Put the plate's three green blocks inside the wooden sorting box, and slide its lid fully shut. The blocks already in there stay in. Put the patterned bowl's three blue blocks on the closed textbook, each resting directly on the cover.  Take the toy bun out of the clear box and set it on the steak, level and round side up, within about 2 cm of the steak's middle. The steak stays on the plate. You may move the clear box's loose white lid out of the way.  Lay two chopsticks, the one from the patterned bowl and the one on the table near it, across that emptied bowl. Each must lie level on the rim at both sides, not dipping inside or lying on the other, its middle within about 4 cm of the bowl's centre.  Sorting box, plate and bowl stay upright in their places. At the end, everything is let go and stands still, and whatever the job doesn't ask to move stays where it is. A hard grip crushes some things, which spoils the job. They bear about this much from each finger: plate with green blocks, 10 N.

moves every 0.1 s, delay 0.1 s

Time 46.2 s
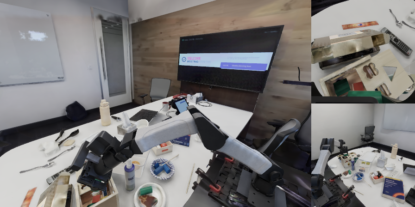C519 R443619344429570512496479598056

R503468496492529512490
R503469496492530512490
R500473495493530513490
R497477495493530513490
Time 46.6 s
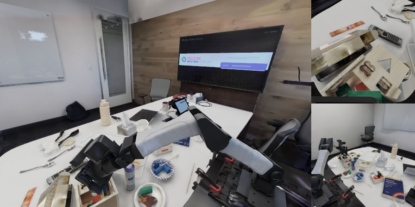C519 R443619343429566526523486596056

R499481495494530513490
R500485495495529513490
R503492496496528511490
R504497497497527509490
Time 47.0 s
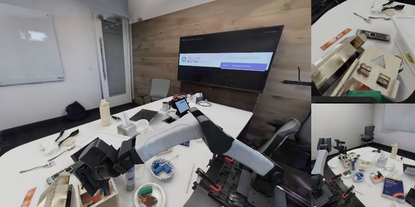C519 R443616341432560542548494588056

R503499498498523508490
R503500497499521508490
R503500497500520508490
R503498495500520509490
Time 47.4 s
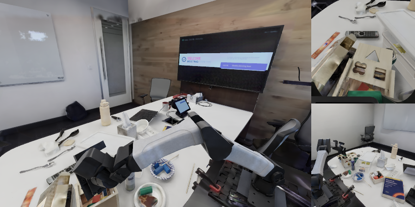C519 R445618341439558554565497576056

R501496496500515508490
R500494497500510507490
R499492499500506505490
R499492499501504503490
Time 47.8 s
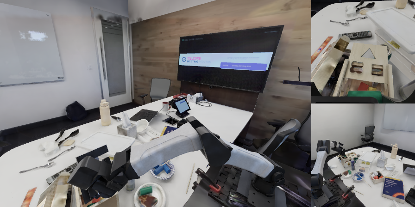C519 R445619340443555561574500568056

R499493498501503503490
R499493498501503503490
R500496498
R500496497
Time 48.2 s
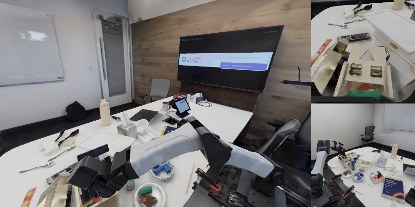C519 R445618340444554563576502565056

R499497497
R499498499
hold
R501502501
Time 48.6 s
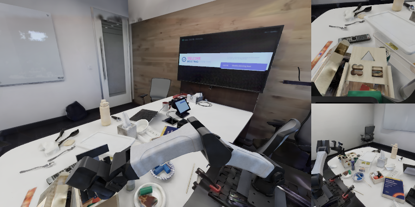C519 R445616339444553564576503565056

R501502501
R501502501
R501502501
R501502501
R501502501
R501502500
R501502501
R501502501
R501502501
R501502501
R501502501
R501502501
R501502500
R498512505
R494521510
R496522509
R497526512500500496490
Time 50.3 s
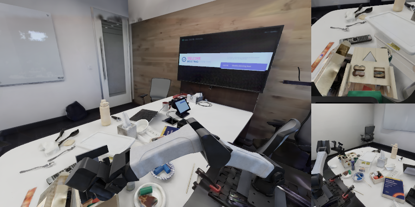C519 R444619339443552564576504565056

R494519515
R491512515
R489506511
R487500506499499503490
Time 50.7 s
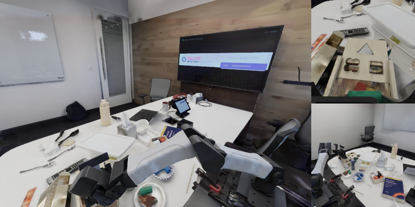C519 R445629343446555564576499565056

R487498502499499503490
R489497501499498503490
R491498501499499503490
R492500500
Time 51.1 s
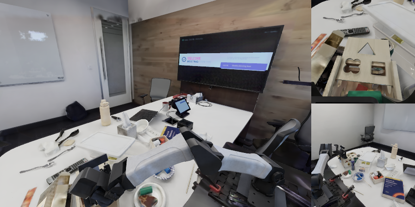C519 R443630343445554564576500565056

R494504500
R494504500
R493499500
R492495500499499503490
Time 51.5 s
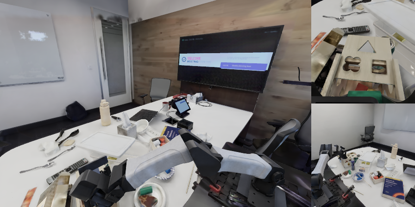C519 R443633343446555564576499565056

R492495500499499503490
R493495500
R495495500
R496496501
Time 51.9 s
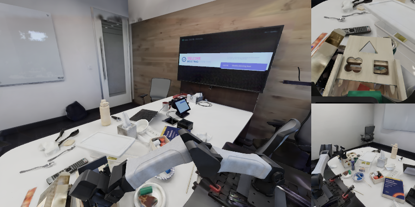C519 R442633343445554563575500566056

R497496501
R498497501
R499499502
R500501502
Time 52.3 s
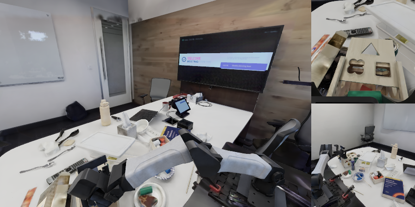C519 R441631343444554563575502566056

hold
hold
hold
hold
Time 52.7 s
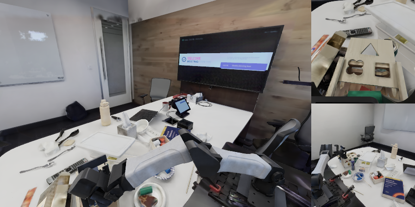C519 R441632343444554563575502566056

hold
R501500500500500500514
R501500499500500499510
R501500499500500499509
hold
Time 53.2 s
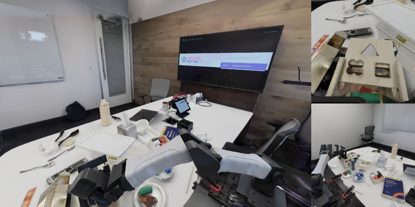C519 R441631343444554563575502566066

R502502500
R502502500
R502502500
R499486499500500502500
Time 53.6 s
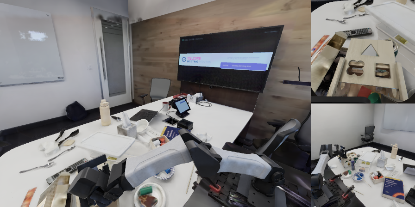C519 R441631343444554563575501566064

R495470499500500504500
R496465499500500504500
R495460499500500505500
R493452499499500506500
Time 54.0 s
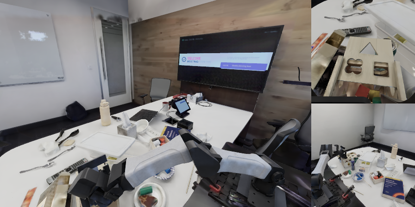C519 R442632343445555563575500566064

R493445499499500506500
R492435498499501508500
R491427498498502509500
R504433491499502508500
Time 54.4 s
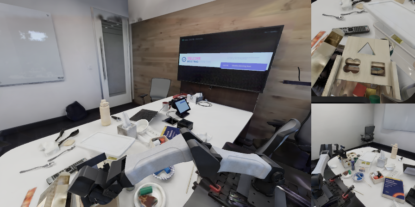C519 R444629344448557563575496566064

R516442484498502507500
R517456487499502505500
R524469486499503504500
R533480486499504503500
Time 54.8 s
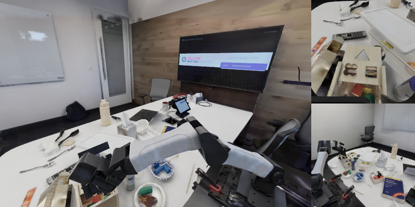C519 R448618343448557564576498565064

R542486487499505503500
R542484488499506505500
R541483489499507506500
R540484490498508506500
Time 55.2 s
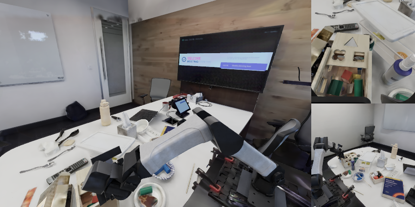C519 R462621340453559565579494562064

R539487491498508507500
R539491492498508507500
R539494494498508506500
R538496494498508506500
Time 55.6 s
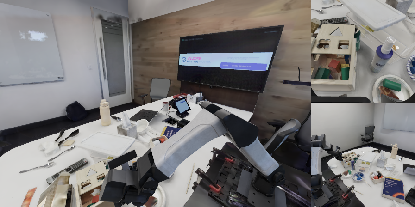C519 R476623339459561568582493556064

R537498496498508507500
R536499496498508507500
R535501498498508507500
R534503498498508507500
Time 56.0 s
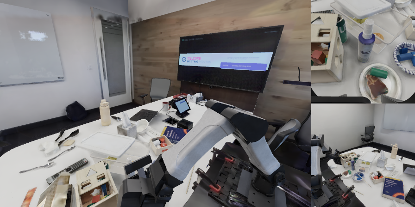C519 R489629339465562570586492550064

R532506501498508507500
R531508503499507507500
R523512509499507506500
R516515515499507504500
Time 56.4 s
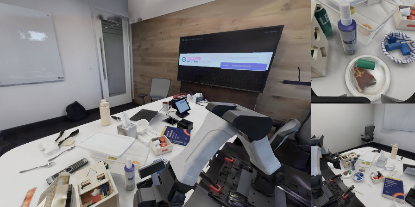C519 R501636341470563572590493543064

R509515518500507503500
R501516521500506502500
R498517522500505500500
R494512518500504501500
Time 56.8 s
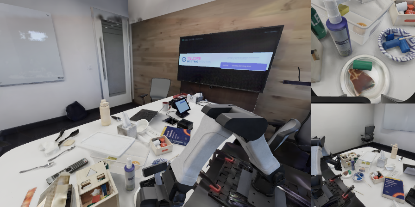C519 R501641345472563573592497538064

R489506513
R487500506499501503500
R488499505
R491501505
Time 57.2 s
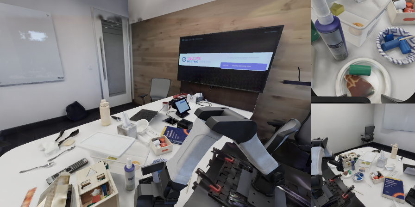C519 R499644349474562574594497535064

R492503506
R493503507
R493503506
R492502506499501501500
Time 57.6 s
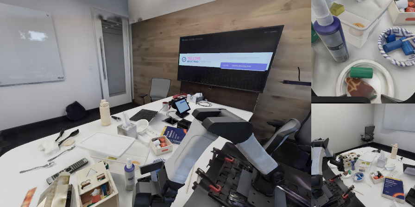C519 R498646351475563574594497535064

R494501504
R495499502
R498498501
R498499500
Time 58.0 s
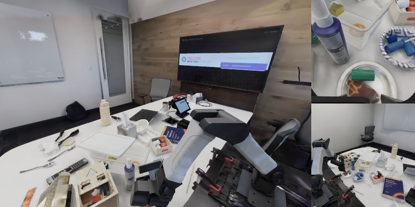C519 R496647353475563574594498534064

R499499501
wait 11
R499501504499500501510
R497504507497501502510
R499507510496501501500
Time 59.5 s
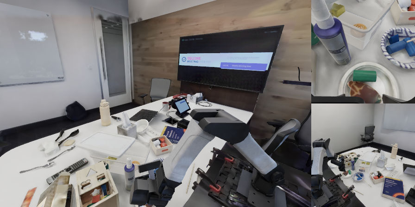C519 R495647353474563573594500534073

R502509509496501500500
R504510507496501499500
R506512505496500498500
R507513505496500498500
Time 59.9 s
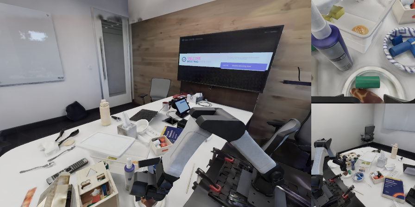C519 R492647357473565571595506531074

R507514505496500498500
R510515504497500497500
R512515501498500496500
R514514499499500495500
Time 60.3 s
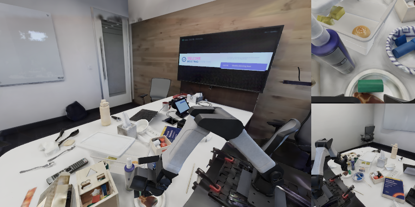C519 R490647359471567569595510530074

R514514499500499495500
R514514499500500495500
R514514499500500495500
R512511499500500495500
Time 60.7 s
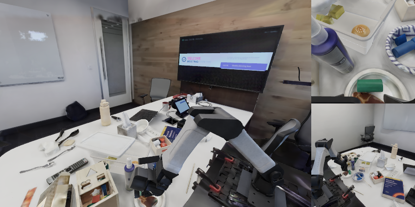C519 R491648359472567568595509530074

R508507499500500497500
R503502499
hold
R491498503500500502500
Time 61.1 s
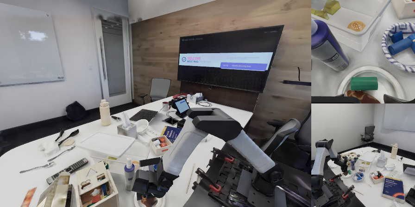C519 R494651359474568568595506530074

R481496508500500504500
R480499511500500504500
R478499514500500505500
R479499514500500505500
R481501512500499504500
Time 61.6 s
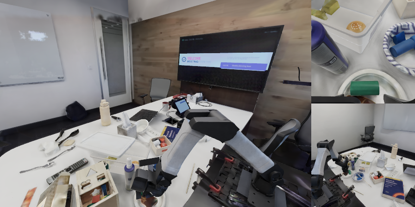C519 R492653361474568568595506530074

R485503509
R489502507500499502500
R492501505
R492500504501500501500
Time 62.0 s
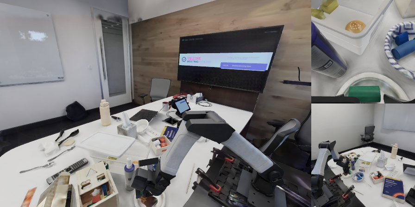C519 R492656364474568568595506530074

R493501505
R494502505500500501500
R494501505
R492498505
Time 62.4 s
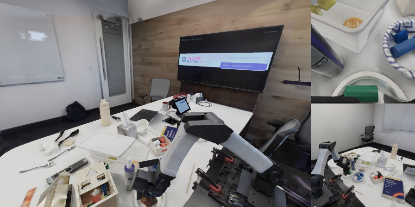C519 R493658364475569568595504531074

R492496504
R492496503
R492496503
R492496503
R492496503
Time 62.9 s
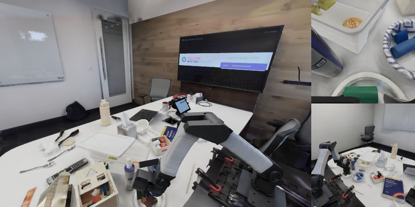C519 R493658364475569568595504531074

R493497503
R494497502
R494497501
R495498500
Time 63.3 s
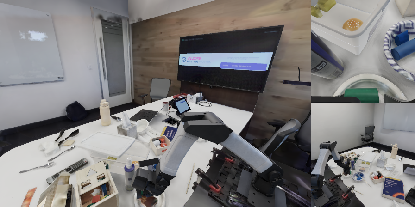C519 R492658365474569568595505531074

R496498500
R498499500
hold
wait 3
R500500500500500499460
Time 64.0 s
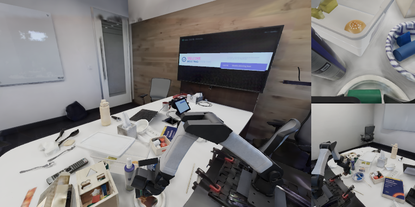C519 R491657365473568568595506531074

R500500500500500500460
R501500500500500500460
R502501500501500499460
R502501500501500499460
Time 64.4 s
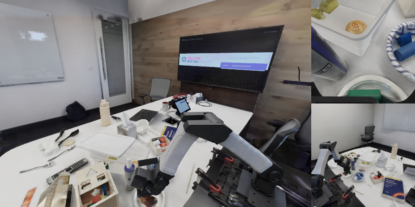C519 R491657365473568568595507531056

R502501500501500499460
R497489500501500501490
R493477500501500503490
R493473499501500503490
R492468498501500504490
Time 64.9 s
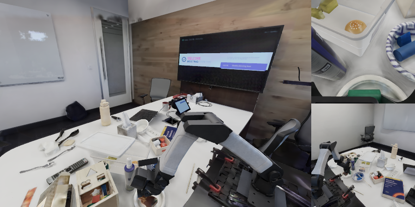C519 R491657365474569568595506531056

R488464492501499505490
R487462486501498506490
R486462478502497506490
R484463470503496506490
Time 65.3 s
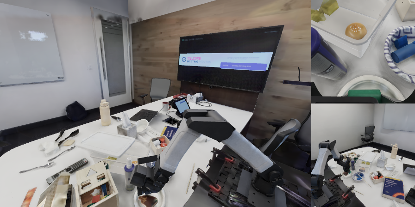C519 R491653364474569568595504531056

R484462466504495507490
R481459467504495508490
R479455467505495509490
R478453465506495510490
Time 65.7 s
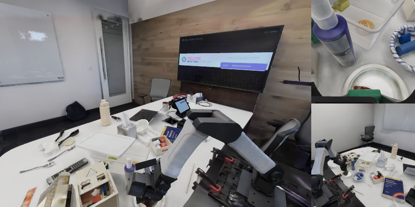C519 R490649354471568568592502539056

R476452463507494510490
R476452462507493510490
R474451464507493511490
R473450467507493510490
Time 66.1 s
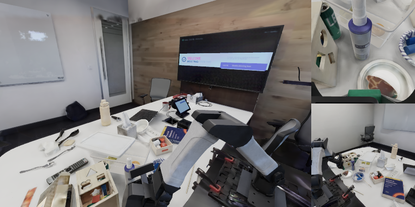C519 R486643343463562569588502547056

R474457470507493507490
R476465472508492505490
R473465474508492505490
R474466475508491504490
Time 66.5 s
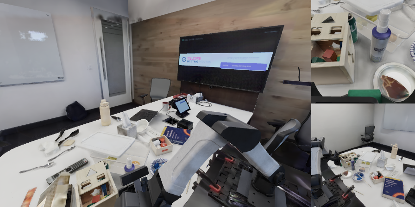C519 R479635334454556569584503554056

R471468480508492503490
R472471484508493502490
R471474488507495501490
R472475490506496500490
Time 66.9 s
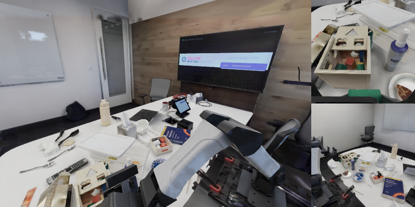C519 R468625329446550568580504560056

R471475489504498500490
R470474489503499500490
R479481492
R489489495
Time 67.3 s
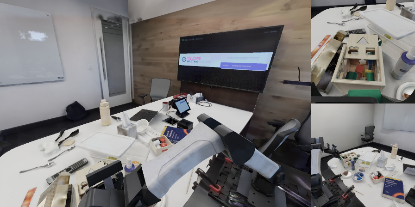C519 R458618326445549568578501562056

R499496498
R501500498
R501499498
R500498498
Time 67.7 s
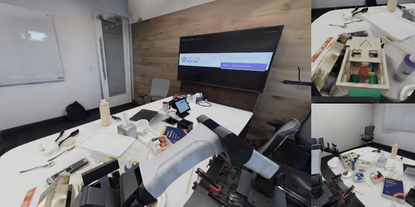C519 R457617326445549568578501562056

R500497497
R499497497
R499497497
R500498497
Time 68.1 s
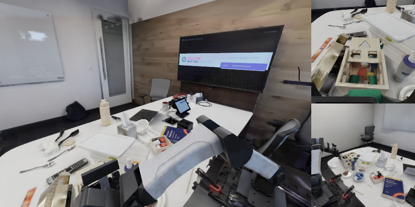C519 R457616326445548569578501562056

hold
hold
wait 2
R493505510
R486511520
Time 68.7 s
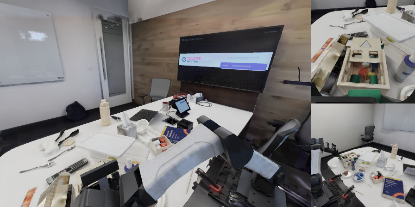C519 R457616325445547568578501562056

R479515531499501500490
R478520541499502498490
R482517539498503498490
R482515534
